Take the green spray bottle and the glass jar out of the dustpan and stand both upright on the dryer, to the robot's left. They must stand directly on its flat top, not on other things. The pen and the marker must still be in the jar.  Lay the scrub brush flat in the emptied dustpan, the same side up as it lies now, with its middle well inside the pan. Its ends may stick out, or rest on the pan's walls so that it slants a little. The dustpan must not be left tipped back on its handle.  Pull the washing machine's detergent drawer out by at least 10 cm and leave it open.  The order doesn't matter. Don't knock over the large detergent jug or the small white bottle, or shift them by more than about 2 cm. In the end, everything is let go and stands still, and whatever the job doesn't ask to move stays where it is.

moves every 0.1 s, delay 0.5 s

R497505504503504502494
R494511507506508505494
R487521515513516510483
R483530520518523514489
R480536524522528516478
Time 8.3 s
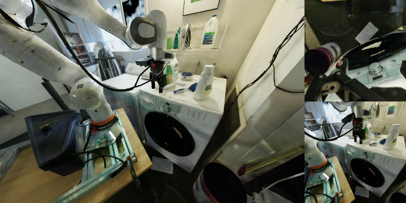C534 R502562366495599485454511588088e398463334

R480540527523531517488
R480541530523532518477
R480541531523532519487
R480542534523532519479
R481542535523532519487
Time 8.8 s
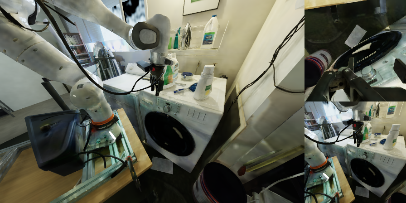C534 R498567370484599499466496594070e401462334

R481544536523531518483
R482545536523531518490
R483547538523530518488
R485549538522530518495
R488548535520527516493
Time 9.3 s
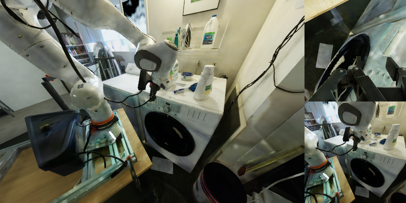C534 R489582381468587538510464593043e411460335

R489547531517524515500
R492537524514518512500
R496529518511514509500
R501518511507509506500
R506508508505505503500
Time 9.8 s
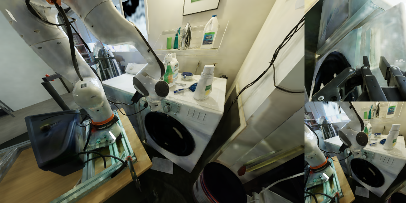C534 R481599398475559577557445561025e431460342

R508502506503502501500
R508498506
R506496505
R504496505
R503498504
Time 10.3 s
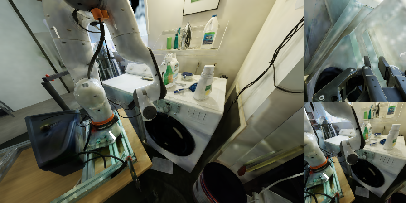C534 R477610404483547587573447543022e449464354

R502499503
hold
hold
hold
hold
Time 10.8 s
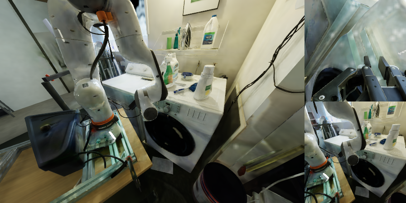C534 R479609405484545588574446541022e451465355

hold
hold
hold
R501503508
R502506516
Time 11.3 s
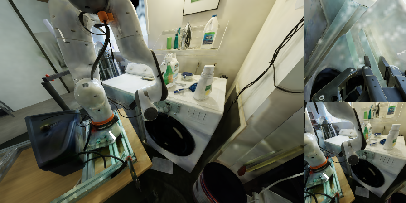C534 R479609405484545588574446541022e452466356

R502509525
R501512531
R502514529
R504515524
R505517516
R505519510
R503520505
R501521503
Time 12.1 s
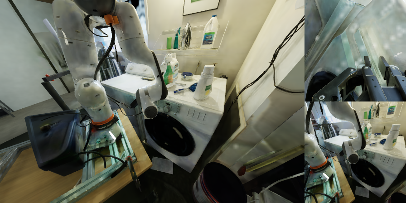C534 R480610412485544589574445540022e453467360

R500516501
R501510502
R497507494
R491506487
R483506475499498501500
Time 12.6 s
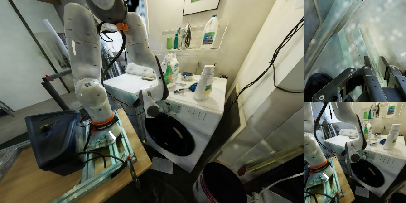C534 R481616418484545588573446541022e458471366

R474506464
R466506452499497501500
R461506446499497502500
R459506443499497502500
R459506444498497502500
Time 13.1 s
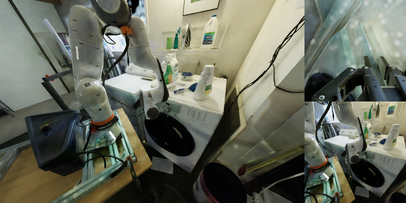C534 R481617418484543589573445540022e460473367

R462507447498497502500
R464507450497497502500
R469507457497497502500
R474507463497497502500
R481507472497497502500
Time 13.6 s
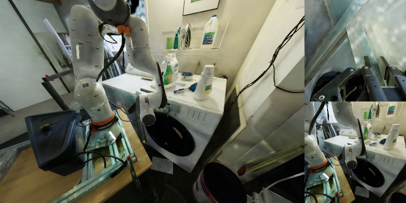C534 R471617404481541589572443541022e463473363

R486507479497497502500
R489507484496498502500
R490507485496498502500
R490507485496498502500
R490507485496498502500
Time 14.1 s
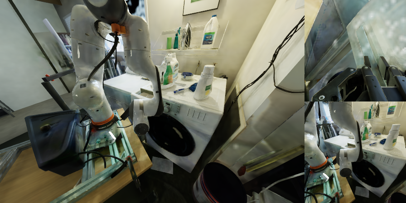C534 R464617393480540590571443541022e465473359

R490507485496498502500
R490507485496498502500
R494499489496498502500
R497492492496498502500
R502484486496498502500
R506478482496498502500
R515471470496498500500
R521466461496497498500
R536457457493492490500
R549450458489487482500
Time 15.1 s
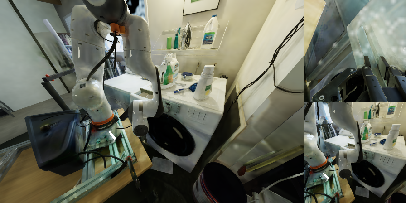C534 R463616392479540589571444542022e463472356

R559442466486482475507
R564435474485480471507
R561427489484479469511
R556422500484478468505
R545419517484479469511
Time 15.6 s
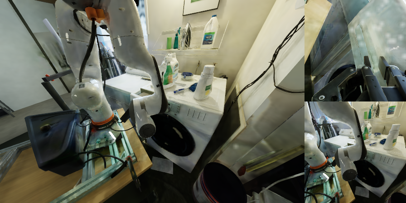C534 R471607379473546585563442551022e450466347

R537418529484481470506
R530419537484482471512
R527420542485483472506
R526421543485484472512
R527422543486484473506
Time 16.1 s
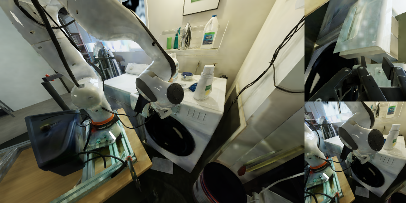C534 R492583376470567568522436573035e422460334

R528422542486485473511
R529422542486485474506
R530422543486484474511
R531422545486484475506
R533426550486484476510
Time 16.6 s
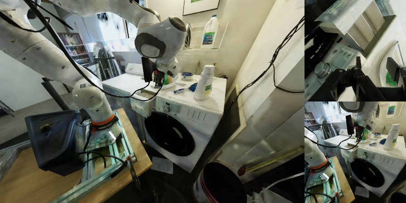C534 R500556392478583552486445582051e405462329

R536431555486484477505
R541446564486485478506
R545459571486487480500
R545477571488490483500
R546488570491492485500
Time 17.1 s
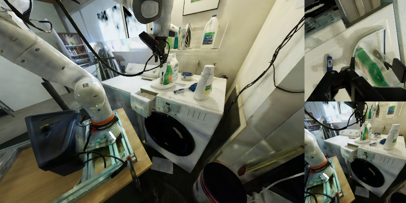C534 R508528410497592538452465581066e404462330

R541493557494495488500
R535493544496497490500
R526490526498499492500
R519487514499501493500
R513486506499502494500
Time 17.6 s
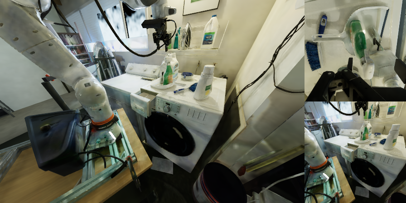C534 R519513437514596525430491571073e416459342

R510486502500502494500
R508488501500502495500
R507489501499502495500
R506491501500502496500
R504494501500501497500
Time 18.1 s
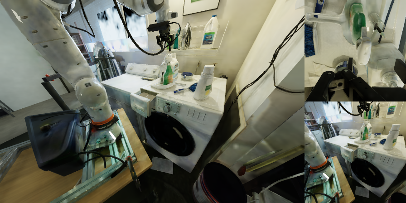C534 R526514448516596523427497568073e426459351

R503498500
R502500498
R501501498
R501501498
hold
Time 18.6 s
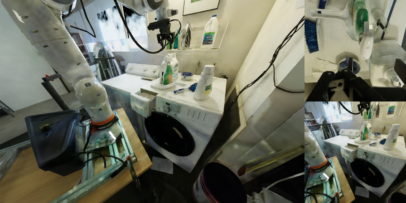C534 R527511448521595522427500569073e426459351

hold
hold
hold
hold
hold
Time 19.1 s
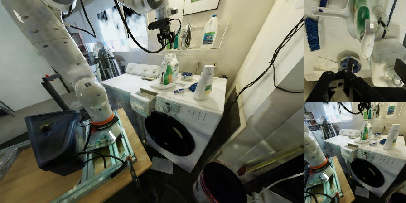C534 R528511448521595522428500569073e426459351

R499512498500501500495
R499523497500502500495
R502540499500502500495
R504551502
R505550505
R506545506
R506534506
R505525505
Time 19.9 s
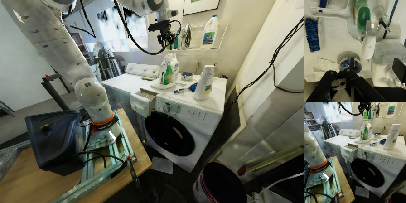C534 R529514448522595522428500569067e426459352

R504514502
R502506501
hold
hold
R500501499500501500460
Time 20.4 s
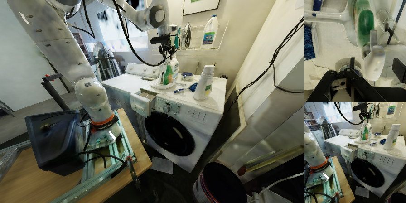C534 R531532450521595522428500570067e428460354

R500501499500501500460
R500501499500501500460
R500501500500501500460
R500501500500500500460
R500501500500500500465
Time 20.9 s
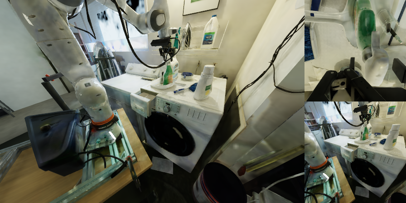C534 R531533451521595522428500570065e429460354

R500501500500500500472
R500501500500500500473
R499488499500500500473
R498476498
R495450495
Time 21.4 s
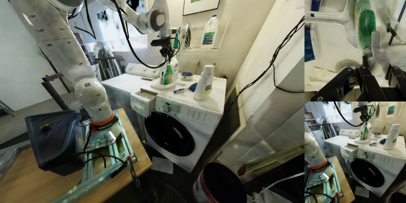C534 R531534451522595522429500570028e429460354

R492424492
R485402485
R480391480
R475397478500499500490
R472408480500498500490
R463435489500492500490
R454458498500487501490
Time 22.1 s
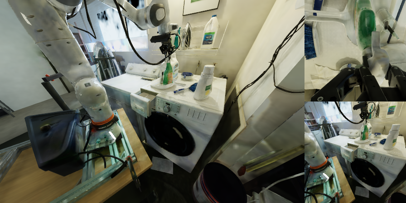C534 R530522449521595522429500570028e427459353

R436484512500479501490
R421501522500474502490
R414513535501473502490
R413519543502475502490
R421520553503479501490
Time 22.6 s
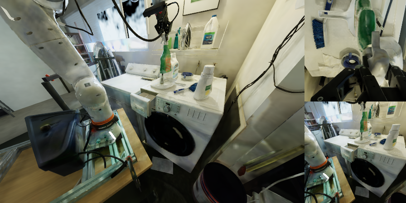C534 R520494443522595522427501568028e420459347

R429520561504482501490
R437519567504485501490
R442518573504487502490
R446518578504490502490
R449517582504491502490
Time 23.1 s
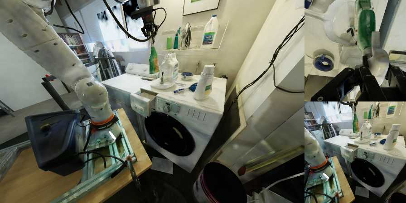C534 R495499454515596523412502548028e415459344

R451515584503492502490
R454513586503492501490
R455512587502492501490
R455512589502493502490
R456515587502493502490
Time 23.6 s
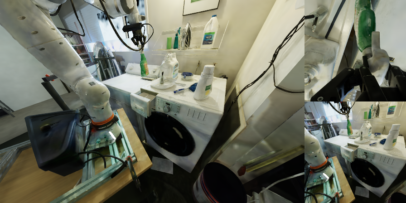C534 R471511477511596526405502532028e416459350

R458518586503494502490
R466529574503495502490
R473537563502496502490
R485545543502497502490
R494548528
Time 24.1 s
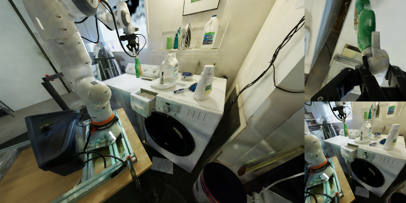C534 R452522504509596528403502523028e425462367

R499539517
R501531509
R502521505
R502514502
R503508502
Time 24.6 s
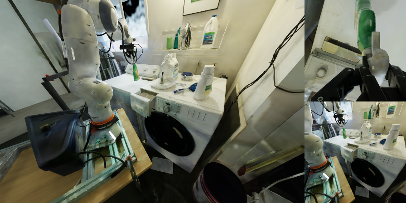C534 R439542526505596529401500517028e433471385

R503505502
R503504501
R503508500
R503508500
R503507499
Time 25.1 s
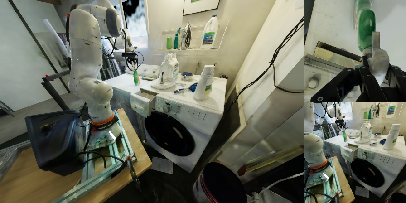C534 R439555528504596529401499516028e435474389

R503507498
R503507498
R503507498
R503507498
R503507498
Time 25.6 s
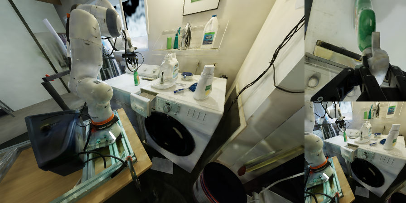C534 R439556529504595531401499516028e435474390

R503507497
R502507497499501499535
R502506497498501499535
R502506497498501499535
R502502498499500500526
R501486500500500500520
R500472501500500500511
R500451500500500500507
R499435497499500500505
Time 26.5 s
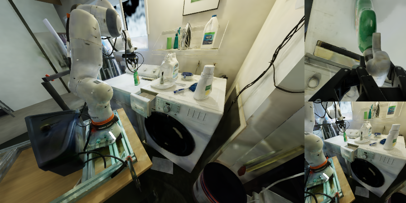C534 R440557528505595530401500517045e435474390

R504436485498500501506
R508445474498501502500
R520464453497501503500
R533480436497502503500
R542491420496503502500
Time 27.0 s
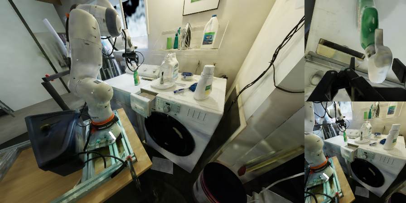C534 R441550529507595532402501518070e434472388

R546495410497504501500
R545495407498504501500
R543494406499504501500
R542494407500504501500
R541494409501504501500
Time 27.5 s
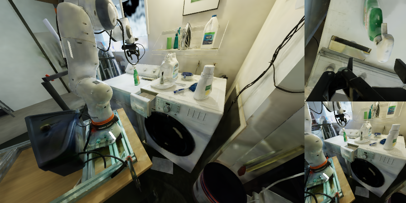C534 R451537517507595530403500523072e431467377

R542495412501504501500
R543496416501504501500
R547498422501505501500
R550499428501506501500
R552502447501506501500
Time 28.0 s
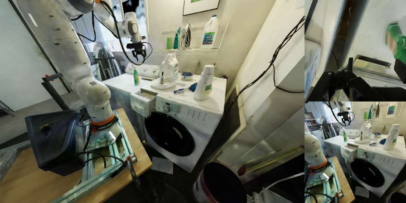C534 R472536486509596526405501531072e423460358

R553504464501507502500
R552507490501507502500
R553509509500507502500
R546509520500505502505
R541507524499504501505
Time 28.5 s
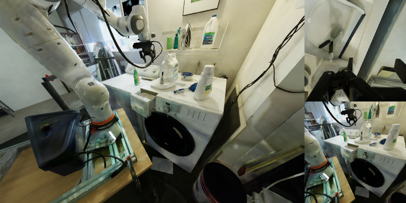C534 R492537459512596524408502540072e416459347

R528502521
R517497516
R508494512
R504492508
R503492507
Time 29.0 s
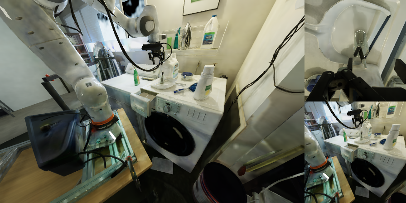C534 R512542453513597522414500551077e422459350

R501494505
R500497503
hold
hold
R499501498
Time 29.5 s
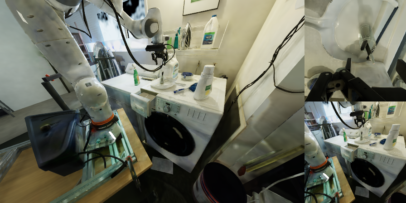C534 R516542456514596522414501552077e426459354

hold
hold
hold
hold
R503509505
